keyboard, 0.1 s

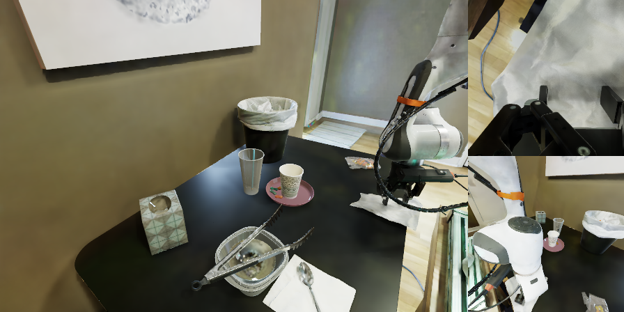R 556 548 633, 3 100 -5, -99 4 13, 60. Camera 568, -2 47 88, 100 4 0

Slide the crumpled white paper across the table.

> d4 w2 x1
